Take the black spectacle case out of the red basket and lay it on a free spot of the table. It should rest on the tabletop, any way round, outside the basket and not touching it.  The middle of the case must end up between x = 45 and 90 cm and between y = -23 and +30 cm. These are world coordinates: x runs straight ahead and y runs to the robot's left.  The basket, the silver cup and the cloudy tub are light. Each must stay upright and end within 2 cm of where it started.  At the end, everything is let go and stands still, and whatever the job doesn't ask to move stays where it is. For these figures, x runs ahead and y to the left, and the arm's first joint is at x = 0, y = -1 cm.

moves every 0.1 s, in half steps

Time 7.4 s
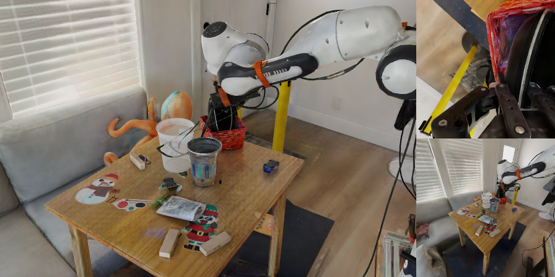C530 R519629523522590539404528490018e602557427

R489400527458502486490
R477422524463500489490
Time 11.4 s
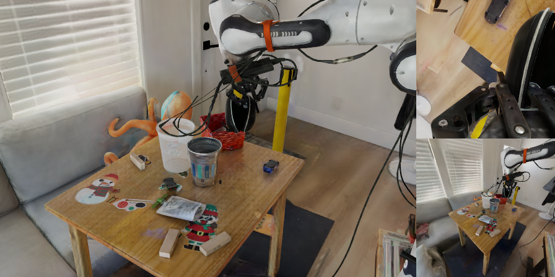C530 R534617495532595503405532501018e607553422

R529500414492516499490
R524502411492516499490
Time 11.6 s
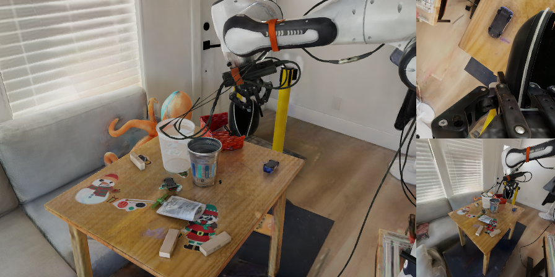C530 R536618489533594499406533504018e610551420

R521504404490516500490
R521506394488518500490
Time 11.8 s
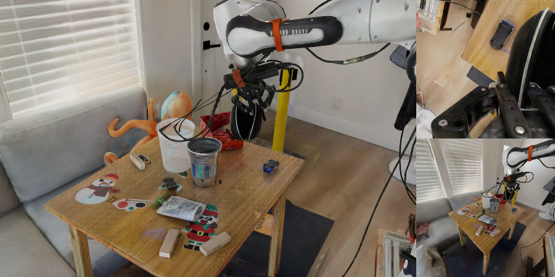C530 R537619483533594496406533506018e612550418

R518504412492516499490
R514504411492516499490
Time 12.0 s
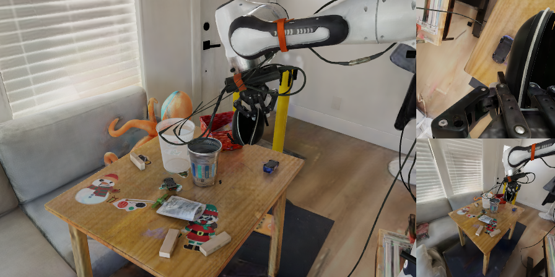C530 R538620477533594492406534509018e614549416

R509506406492518499490
R506510396490518498490
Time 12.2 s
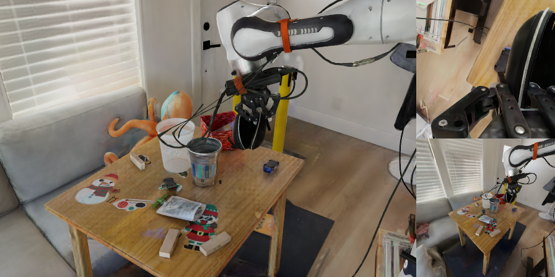C530 R539621471533594489407534512018e616548415

R503506413492516499490
R501512413492516499490
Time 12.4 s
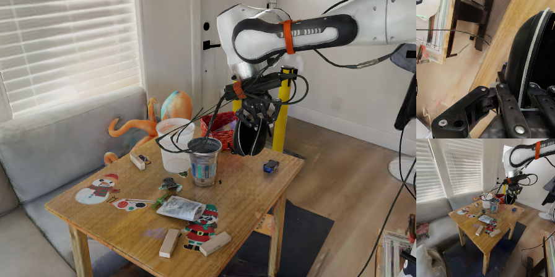C530 R539622465533593485407535514018e618548413

R499518413492516499490
R497526404490518498490
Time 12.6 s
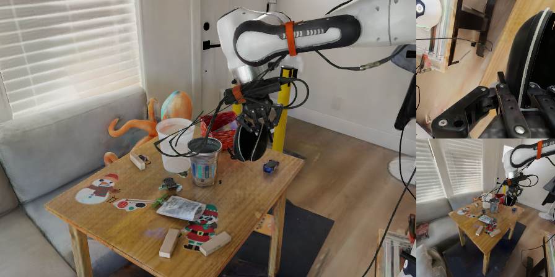C530 R539624459533593481408536517018e619547412

R496520422492516499490
R492534432496514499490
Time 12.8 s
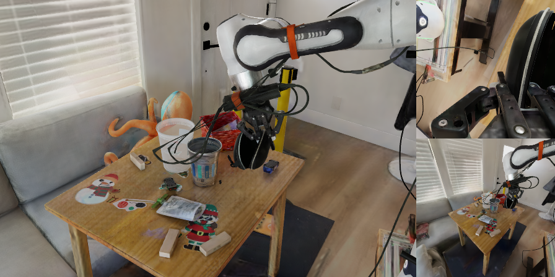C530 R539626453534591478409538519018e619547411

R489548437498512502490
R485562436497512504490
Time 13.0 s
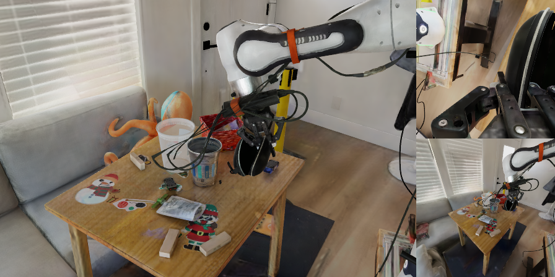C530 R539629449534591476410539520018e620547411

R485552447499510504490
R487554461499508504490
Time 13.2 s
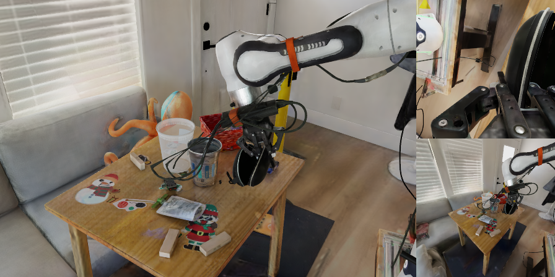C530 R538634445534590474411540521018e620547410

R486548473501506504490
R485546481503504505490
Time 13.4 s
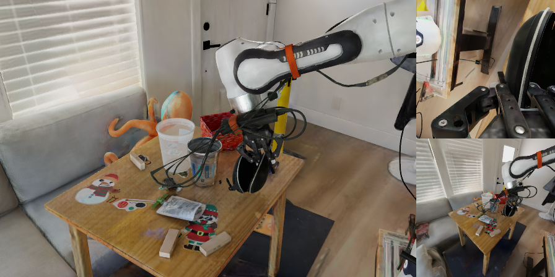C530 R539638443534590473411540522018e620547410

R484542485503504505490
R482534487
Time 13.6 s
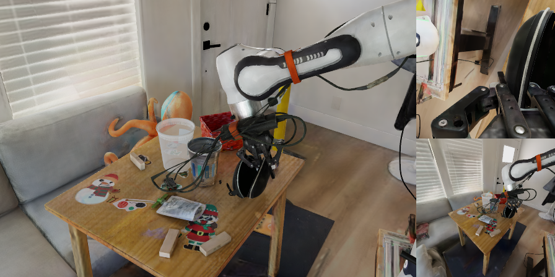C530 R539642443533590474411539522018e620547410

R482528489
R481522493
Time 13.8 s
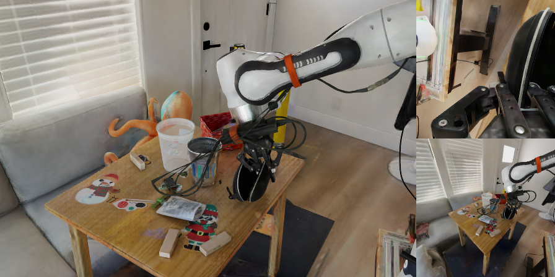C530 R539644442533591474411539522018e620547410

R481520495
R478520496
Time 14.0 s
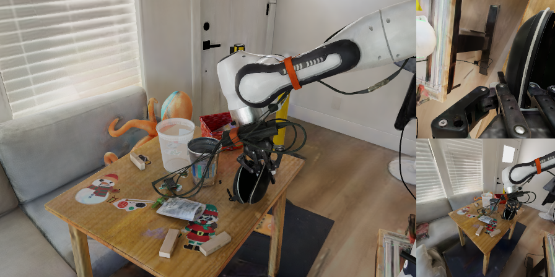C530 R539645442533591474411539523018e620547410

R478520496
R476522496
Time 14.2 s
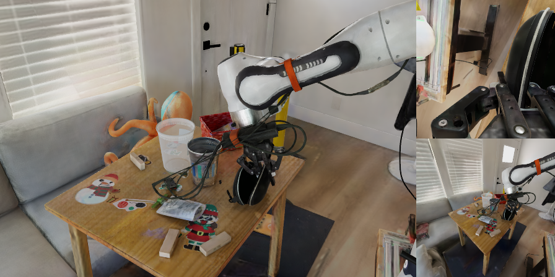C530 R539646442533591474411539523018e620547410

R476516496
R476512496
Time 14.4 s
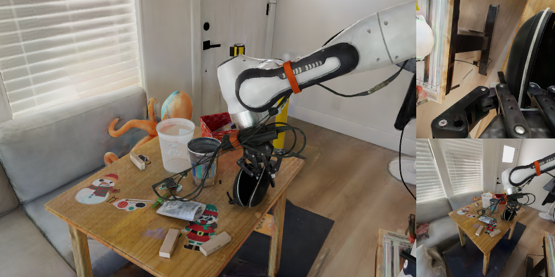C530 R539648442533591474411539523018e619547410

R476506496
R476504496
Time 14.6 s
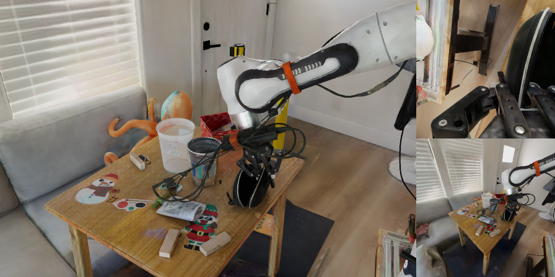C530 R539648442533591474411539523018e619547410

R478502496
R478502496
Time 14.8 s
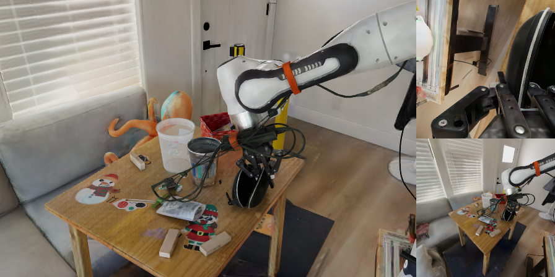C530 R538648442532591474411538523018e619547410

R480502498
R486500500
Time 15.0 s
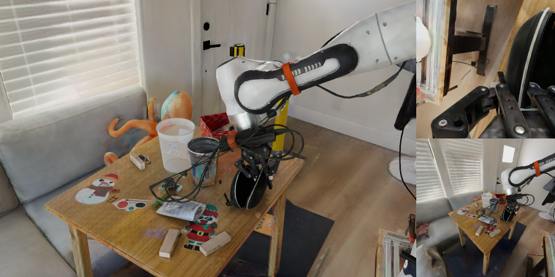C530 R537648441532591474410538523018e619547410

R491500505
R495498505
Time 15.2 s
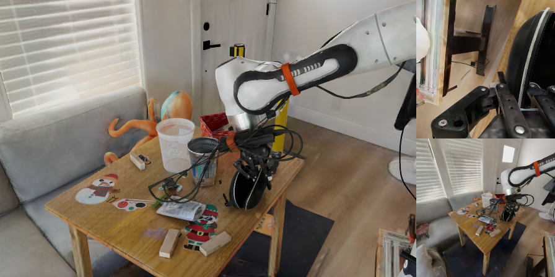C530 R536649441531591474410537524018e618547410

R497498506
R499498504
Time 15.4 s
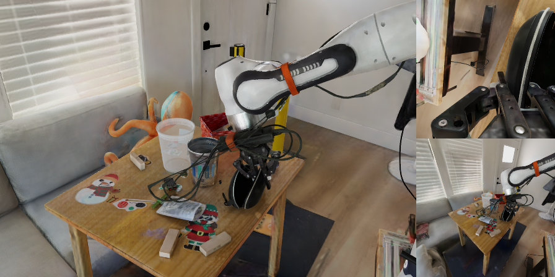C530 R536649441531591474410537524018e618547411

hold
hold
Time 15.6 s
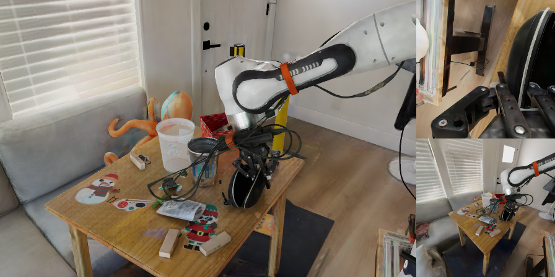C530 R536648442531591474410537524018e618547411

hold
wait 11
R502498500500498500523
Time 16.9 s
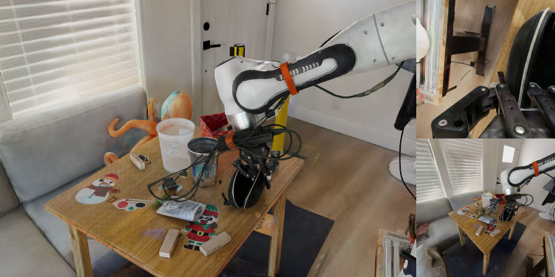C530 R536648441531591474410537524018e618547411

R502498500500498500523
R502498500500498500523
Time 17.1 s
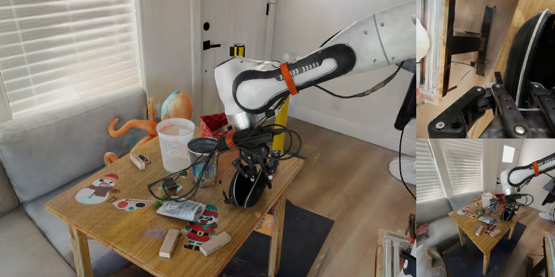C530 R536648441531591474411538524030e618547411

R502498500500498500515
R500498500500498500506
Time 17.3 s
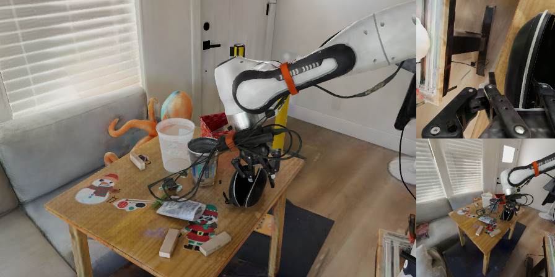C530 R536648441532591474410538524041e618547411

hold
hold
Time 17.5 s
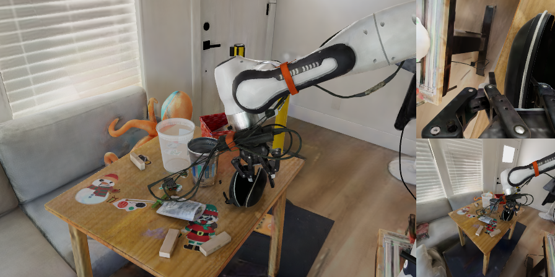C530 R536648441531591474410538523041e618547411

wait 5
R495486505
R490470508
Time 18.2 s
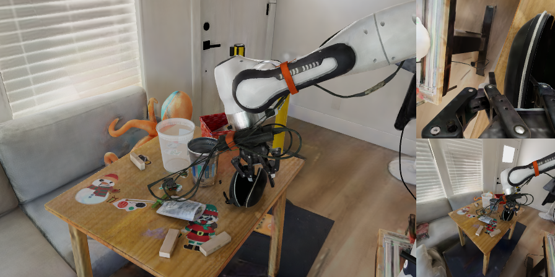C530 R536647441532591474410538523041e618547411

R481446517
R473428524
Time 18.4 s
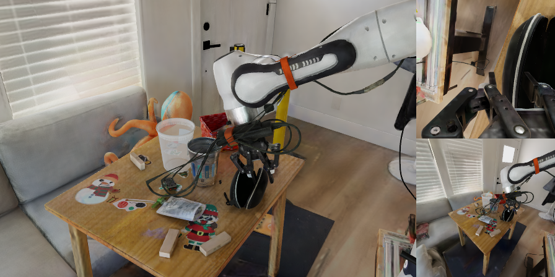C530 R535643442531591474410537523041e618547411

R470410529
R470402531
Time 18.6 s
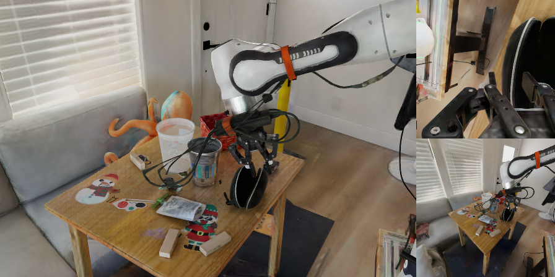C530 R533636443531591474410537522041e618547411

R472404532500502498540
R472408532500502498540
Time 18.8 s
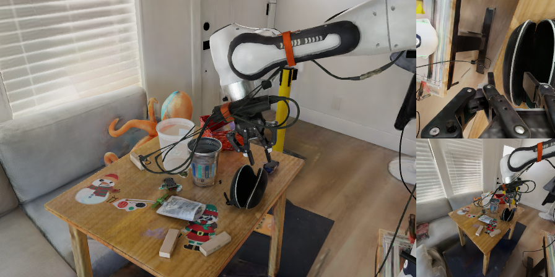C530 R532628444531592474410536522048e618547411

R477444526501502496540
R482474523501502496537
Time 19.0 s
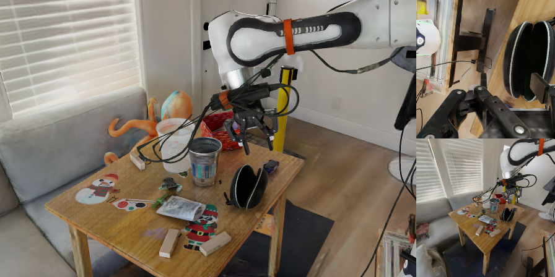C530 R531622445530592474409536522065e617547412

R487500518501504496528
R491512517501504496519
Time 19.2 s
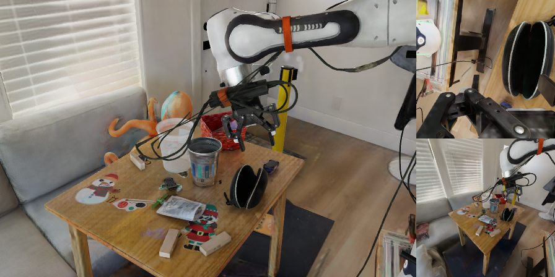C530 R530621445531592474409536522082e616548412

R493514515501504496511
R494510513
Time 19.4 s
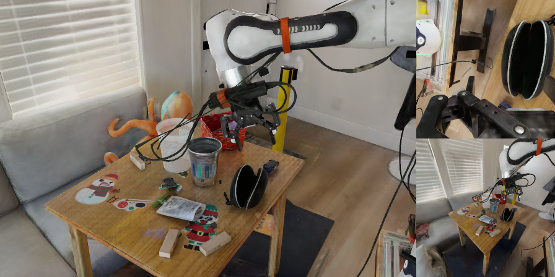C530 R530622446531591474410537522088e615548412

R496506511
R497504508
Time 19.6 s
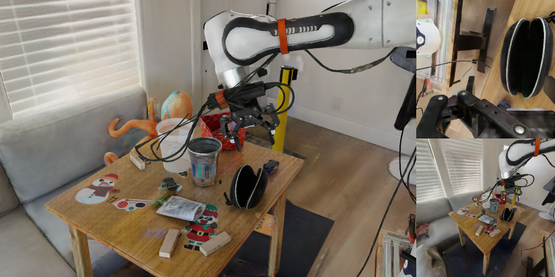C530 R530623447531591474410538523088e614548413

R497500504
hold
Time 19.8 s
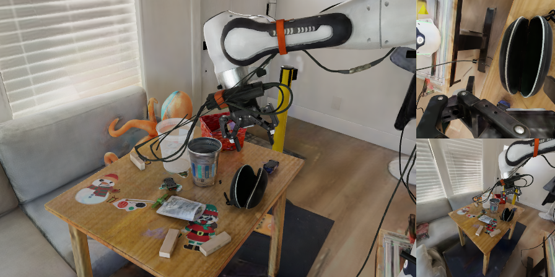C530 R529623447532591474410538523088e614549413

hold
hold
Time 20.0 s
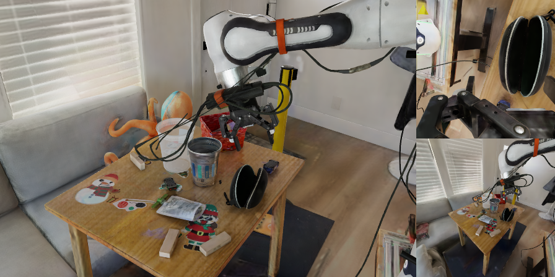C530 R529623447532591474411538524088e614549413

hold
hold
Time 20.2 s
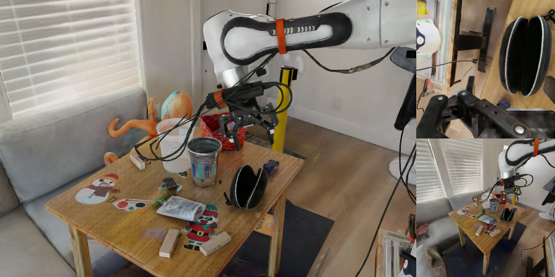C530 R529623447532591474411538524088e614549413

hold
hold
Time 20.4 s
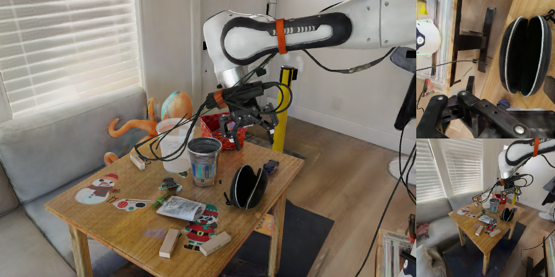C530 R529623447532591474411538524088e614549413

hold
hold
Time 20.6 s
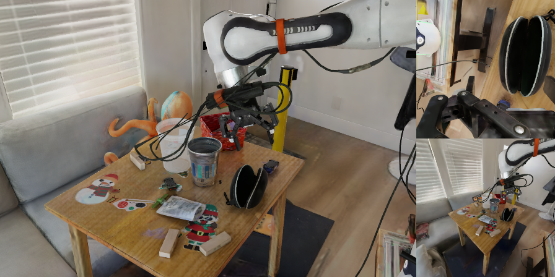C530 R529623447532591474411538524088e614549413

hold
hold
